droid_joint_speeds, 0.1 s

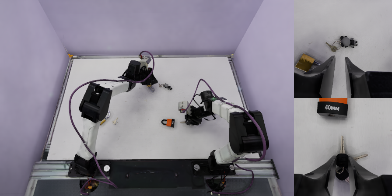R joints 5 89 42 -35 -39 -74, 246 -205 28, 6 63 -78, 99 -12 -1, 23. L joints -26 129 89 10 24 -23, 490 -29 80, 51 -72 -47, -50 -70 52, 16. Camera -156 7 953, 51 1 -86, 0 -100 -2

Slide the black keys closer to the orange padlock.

[-0.06, -0.15, -0.11, 0.04, -0.14, 0.04, 1.00, -0.15, -0.45, -0.56, 0.01, -0.20, 0.63, 0.82]
